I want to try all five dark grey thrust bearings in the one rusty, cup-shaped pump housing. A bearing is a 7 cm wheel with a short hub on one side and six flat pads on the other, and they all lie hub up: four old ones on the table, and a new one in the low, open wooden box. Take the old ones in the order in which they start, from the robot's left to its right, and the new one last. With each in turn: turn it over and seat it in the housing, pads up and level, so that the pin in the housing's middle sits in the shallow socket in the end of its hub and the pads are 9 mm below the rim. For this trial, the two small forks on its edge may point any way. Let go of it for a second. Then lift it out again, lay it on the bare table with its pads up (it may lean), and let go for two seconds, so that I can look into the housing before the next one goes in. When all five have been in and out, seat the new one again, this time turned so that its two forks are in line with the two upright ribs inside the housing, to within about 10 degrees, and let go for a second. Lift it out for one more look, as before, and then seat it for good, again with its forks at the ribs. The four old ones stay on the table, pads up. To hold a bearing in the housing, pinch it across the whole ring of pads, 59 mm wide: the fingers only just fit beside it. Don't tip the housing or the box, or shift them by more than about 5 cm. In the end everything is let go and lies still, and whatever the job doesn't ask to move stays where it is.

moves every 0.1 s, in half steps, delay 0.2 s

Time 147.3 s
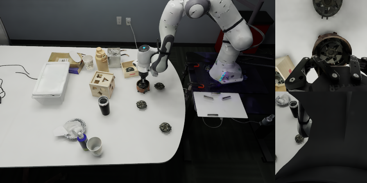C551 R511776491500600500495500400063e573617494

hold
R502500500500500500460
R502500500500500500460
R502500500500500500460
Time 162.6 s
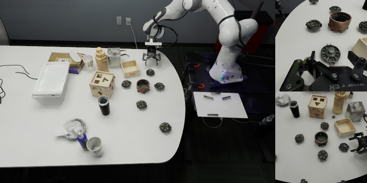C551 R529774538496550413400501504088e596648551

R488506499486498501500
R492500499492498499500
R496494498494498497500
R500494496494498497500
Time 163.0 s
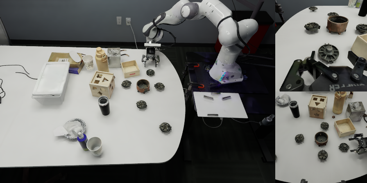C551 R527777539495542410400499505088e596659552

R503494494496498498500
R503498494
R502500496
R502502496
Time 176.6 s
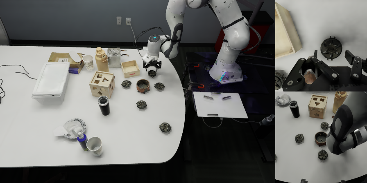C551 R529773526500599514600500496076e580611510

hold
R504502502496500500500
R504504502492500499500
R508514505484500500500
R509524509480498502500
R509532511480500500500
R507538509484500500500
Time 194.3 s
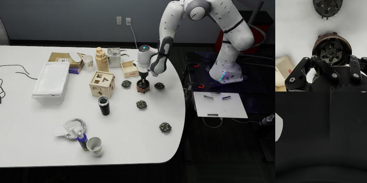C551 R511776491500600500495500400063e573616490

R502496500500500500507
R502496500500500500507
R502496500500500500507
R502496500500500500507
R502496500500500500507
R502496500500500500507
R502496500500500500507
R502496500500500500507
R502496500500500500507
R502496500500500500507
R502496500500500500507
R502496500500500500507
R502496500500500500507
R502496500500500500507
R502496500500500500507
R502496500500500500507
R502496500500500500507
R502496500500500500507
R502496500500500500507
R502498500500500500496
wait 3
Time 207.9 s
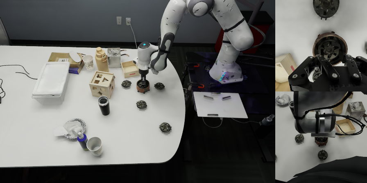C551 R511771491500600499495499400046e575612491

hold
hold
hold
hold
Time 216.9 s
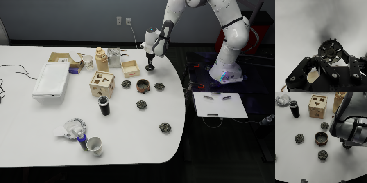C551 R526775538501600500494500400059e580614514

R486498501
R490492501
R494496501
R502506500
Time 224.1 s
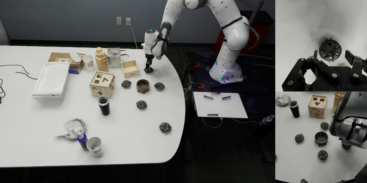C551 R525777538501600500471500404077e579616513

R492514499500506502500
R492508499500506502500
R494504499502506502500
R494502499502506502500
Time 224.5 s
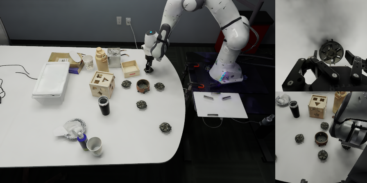C551 R525779538501600500471500404077e578618514

R494502499502506502500
R496502500500506502500
R496502498
hold
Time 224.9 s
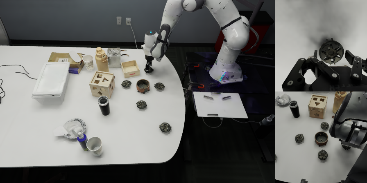C551 R524780538501600500470500405077e578618514

hold
hold
hold
hold
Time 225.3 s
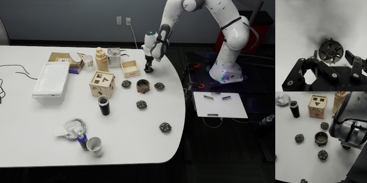C551 R524780538500600500468500405077e577619514

R500500502
hold
R500502502500500500460
R500502500500500500460
R500502500500500500460
R500500500500500500460
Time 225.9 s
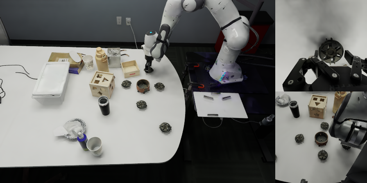C551 R524780538500600500468500405064e577619514

R500500502500500500460
R500500502500500500460
R500484500500500500460
R500468500
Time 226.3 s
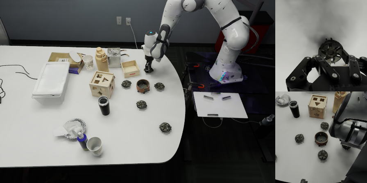C551 R524780538500600500468500405058e578618514

R496426483500496500490
R491386469500494500490
R486362422500486498490
R486352382500478496490
R486378340501472494490
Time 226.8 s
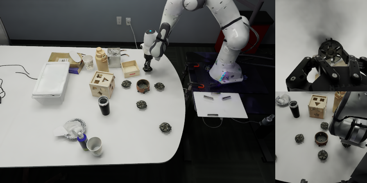C551 R520773536498600500470499405058e579614511

R488408320501468494490
R491444324503468494490
R492468338503468494490
R496494375503474494490
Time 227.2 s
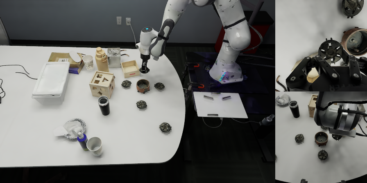C551 R513759510498600498484498401058e582605500

R497508405505478494490
R501520450505486494490
R500526480505490494490
R498518500504494496490
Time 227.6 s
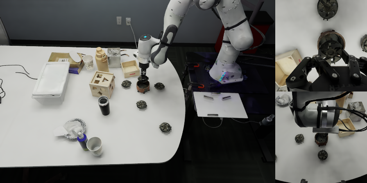C551 R511760491499600498495498400058e581605492

R495508510504496498490
R495498510
R495492510
R497490510
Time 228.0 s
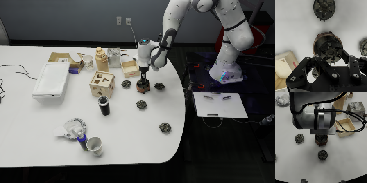C551 R511764489501600498496498400058e579607490

R499490510
R499490510
R501492506
R502492504
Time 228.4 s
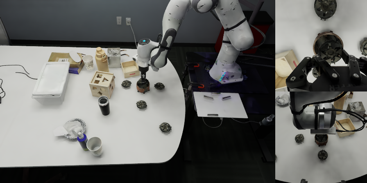C551 R511764490500600499497499400058e579607490

R504492500
R504494498
R504494498
R506496499
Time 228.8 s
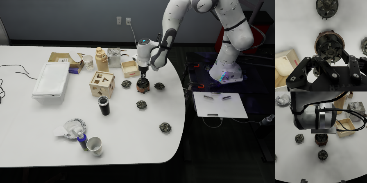C551 R510763491500600500498500400058e579607491

R506496499
R506498499
R506498499
R506500499
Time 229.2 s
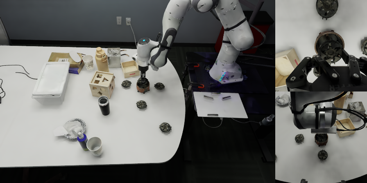C551 R510763491500600500498500400058e579607490

R504500500
hold
hold
hold
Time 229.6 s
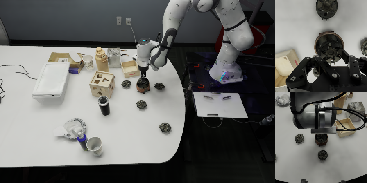C551 R511763491501600500498500400058e580606490

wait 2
R500506500
R500512500
R500516500
R498522500
R496528500
R494530499
R492534499
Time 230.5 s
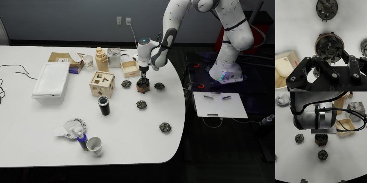C551 R512763491501600500498500400058e579606490

R490536499
R486536499
R484530500
R480526500
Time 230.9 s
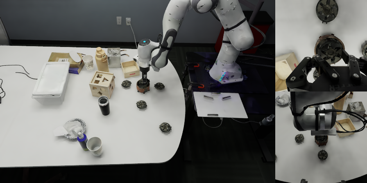C551 R514765491503600500498500400058e579607490

R480522500
R478520500
R478524500
R478530500
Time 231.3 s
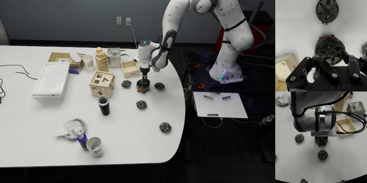C551 R514766491503600500498500400058e578608490

R482530500
R484530500
R484530500
R484524500
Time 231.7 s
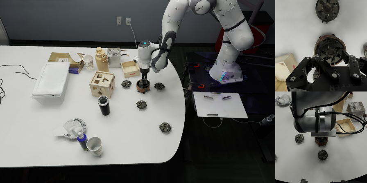C551 R513768491502600500498500400058e577610490

R484520500
R484520500
R486522501
R488524499
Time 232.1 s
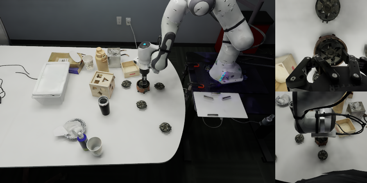C551 R513770491502600500498500400058e576611490

R490524499
R492518499
R492514499
R492510501
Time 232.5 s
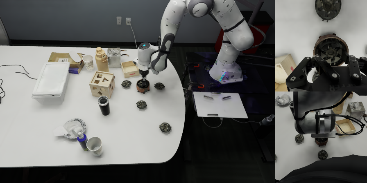C551 R512772491501600500498500400058e575613490

R492508501
R492506501
R492506499
R494506499
R496506500
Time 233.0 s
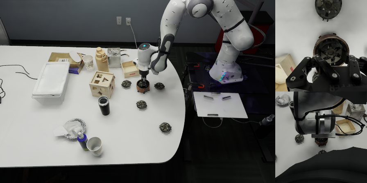C551 R512773491501600500498500400058e575614490

R498504500
hold
hold
hold
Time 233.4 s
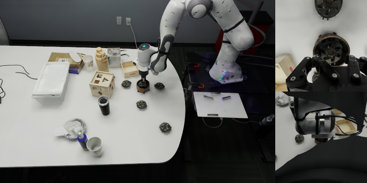C551 R511774491501600500498500400058e574614490

hold
R500502500
R500504500
R500506500
R500508500
R500510500
R500510500
R500510500
R498510500
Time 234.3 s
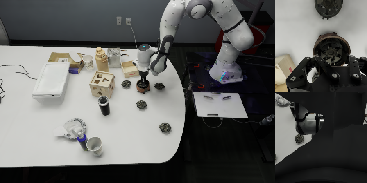C551 R511775491501600500498500400058e574615490

R500512500
R500512500
R500512500
R500512500
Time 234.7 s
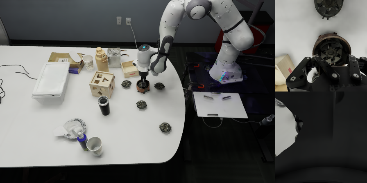C551 R511776491500600500498500400058e573616490

R500510500
R500510500
R500510500
R500510500
R500510500
R500500500
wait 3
R500500500500500500514
R500500500500500500512
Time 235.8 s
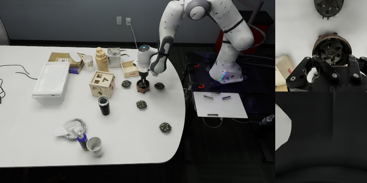C551 R511776491500600500498500400058e573616490

R500500500500500500512
R500500500500500500506
R500500500500500500506
R500500500500500500506
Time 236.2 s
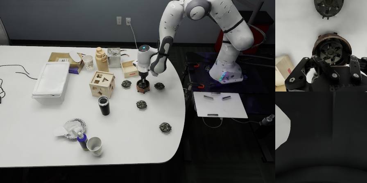C551 R511776491500600500498500400064e573616490

R500500500500500500506
R500500500500500500506
R500500500500500500506
R500500500500500500506
R500500500500500500506
R500500500500500500506
R500500500500500500506
R500500500500500500506
R500500500500500500506
R500500500500500500506
R500500500500500500506
R500500500500500500506
R500500500500500500506
R500500500500500500506
R500500500500500500506
R500500500500500500506
R500500500500500500496
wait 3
R502500500500500500460
R504498500500500500460
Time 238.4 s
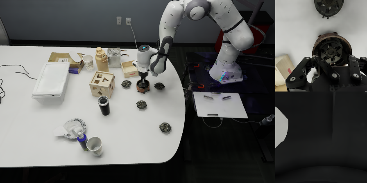C551 R511776491500600500498500400060e573617490

R504500500500500500460
R504500500500500500460
R504500500500500500460
R504500500
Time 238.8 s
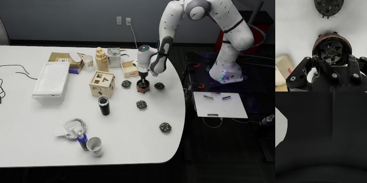C551 R511776491500600500498500400058e573616490

R504500500
R504500500
R504500500
R504500500
R504500500
R504500500
R508482499
R514466499
R522420504
R527374511
R542378566
R554398620
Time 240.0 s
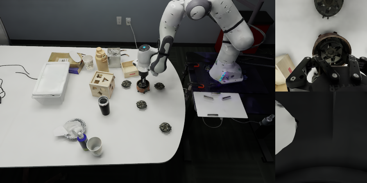C551 R511773491499600500497500400058e575613492

R564444667
R568486690498496496490
R560520683496496496490
R548538666496494498490
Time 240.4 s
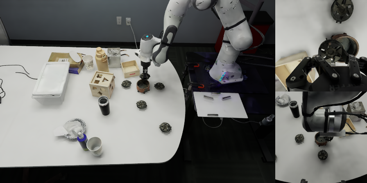C551 R517763511499600501495501400058e581606499

R530554626496494500490
R511566592496494502490
R491562549498494504490
R480552522498494504490
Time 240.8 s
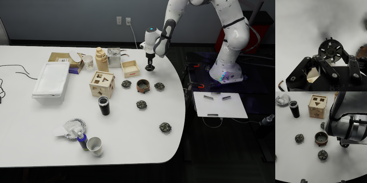C551 R527770535502600501495501400058e582610511

R475530506498494504490
R476512502496494502490
R478498502498494502490
R480490504498494502490
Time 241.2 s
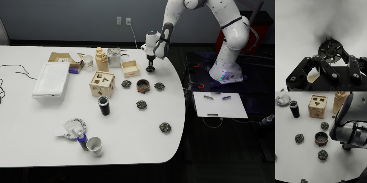C551 R527778537501600501495501400058e579616515

R484494502498494502490
R486502503498494502490
R488506501
R492510501
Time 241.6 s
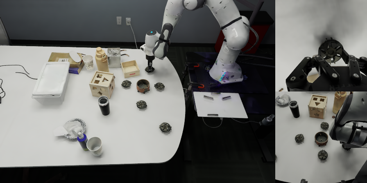C551 R525778538501600501496501400058e579617515

R492508501496498502519
R490504501498498502519
R490500503498498502519
R490498503498498502512
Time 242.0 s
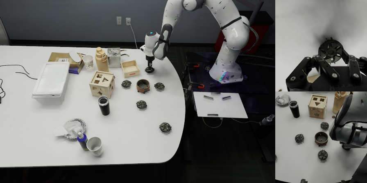C551 R525780537501600501496501400064e578618515

R494484501
R496470500
R498460500
R500452500
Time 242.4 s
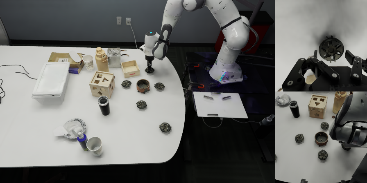C551 R524779538500600501497501400077e578618515

R506458497
R515468493
R519478492496498496500
R521484490496498496500
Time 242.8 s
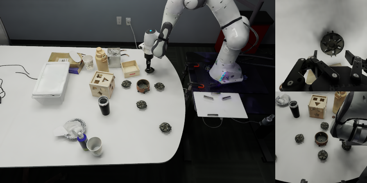C551 R522775539498600502497502400077e579616515

R519486492496498496500
R515486493
R510488497
R506492499
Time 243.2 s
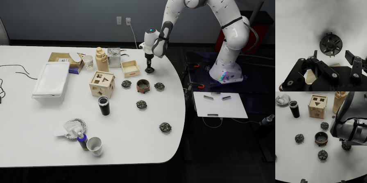C551 R523774538500600501497501400077e580614515

hold
hold
R498504500
R496504500
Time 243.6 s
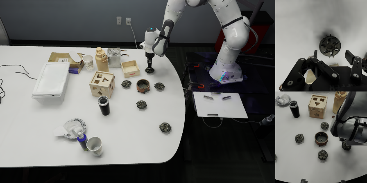C551 R525772538500600500497500400077e582613515

R496504502
R496504502
R496504502
R496504502
R496504502
R496504502
R496504502
R496504502
R496504502
R496504502
R496504502
R498504502
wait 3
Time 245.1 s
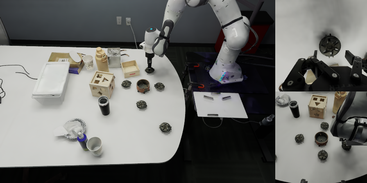C551 R524773538500600500498500400077e581613515

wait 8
R502502500
R504508498
R508518499
R512530499
R510536499
R508538501
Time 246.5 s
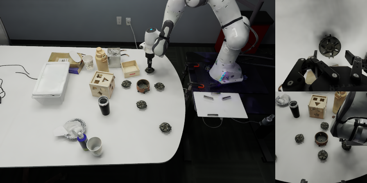C551 R525774537501600500498500400077e581614516

R504530502
R498524504
R496514504
R494508503
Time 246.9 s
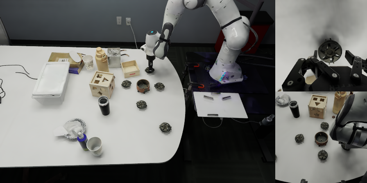C551 R527779537501600500498500400077e579617516

R496504504
R496502504
R496502504
R498502502
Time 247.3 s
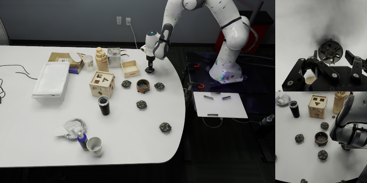C551 R526780537501600500498500400077e579618517

hold
hold
hold
hold
hold
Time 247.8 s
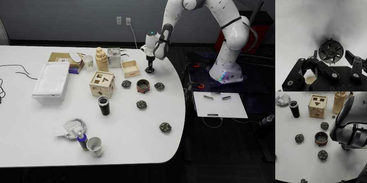C551 R526780537500600500498500400077e579618517

hold
R498500500500500498460
R500500500500500498460
R500500500500500498460
R500500500500500498460
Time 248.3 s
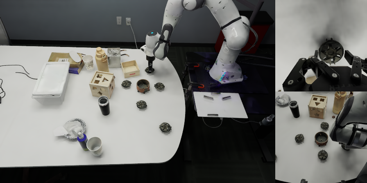C551 R526780537500600500498500400064e579618516

R502500500500500498460
R502500500500500498460
R502500500500500498460
hold
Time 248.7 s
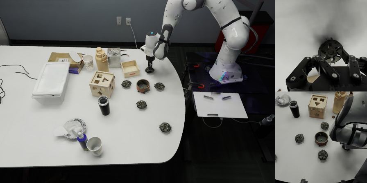C551 R526780537500600501498501400058e578618516

hold
hold
hold
hold
hold
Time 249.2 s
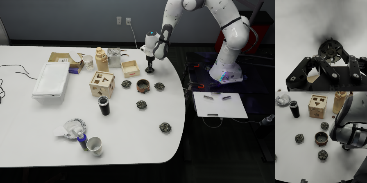C551 R526780537501600501498501400058e578618516

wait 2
R502484498
R502468498
R498426482
R491386467
R477362423
R471352383
